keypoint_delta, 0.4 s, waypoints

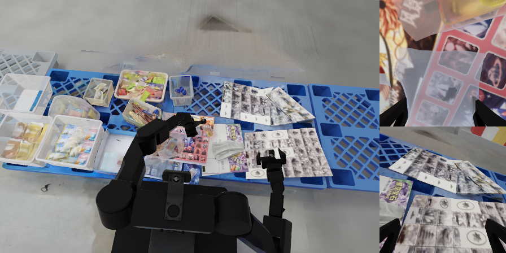R 459 1128 442, 9 33 94, 96 -30 1, 99. L 44 1283 636, 20 98 6, 23 1 -97, 70. Camera 1348, 2 89 46, 100 -2 0

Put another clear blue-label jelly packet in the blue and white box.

R500500500504498500495501500 L502429500503500505505500495
